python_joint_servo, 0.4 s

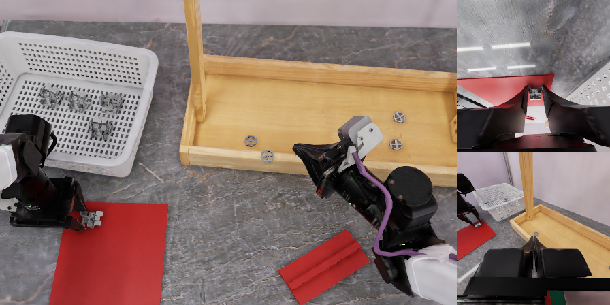R joints 19 84 25 58 -23 -1, 353 -109 160, 74 68 -1, 68 -74 0, 0. L joints 3 97 55 -49 0 -87, 274 286 17, -2 0 -100, 100 0 -2, 31. Camera -23 -3 841, 47 2 -88, 3 -100 0
right.servo_j([0.326, 1.474, 0.431, 1.013, -0.397, -0.024])
right.gripper.move(0.000)
left.servo_j([0.055, 1.691, 0.966, -0.849, -0.008, -1.512])
left.gripper.move(0.031)

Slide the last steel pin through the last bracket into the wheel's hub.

left.servo_j([0.061, 1.708, 0.986, -0.845, -0.008, -1.394])
left.gripper.move(0.046)
